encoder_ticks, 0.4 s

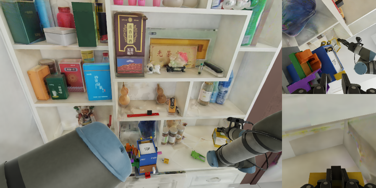R joints -94 -115 -130 30 80 9, 609 -525 133, 81 -24 -54, -30 -95 -3, 17. L joints -52 -87 -133 -107 25 89, 423 159 201, 31 -93 -20, -43 -33 84, 27. Camera -95 108 817, 86 -9 -50, -8 -100 3
980,740,572,2392,2960,2150,17,1459,1061,537,835,2329,3064,27

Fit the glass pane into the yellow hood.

1044,1001,459,2187,2939,2230,0,1459,1061,537,835,2329,3064,28
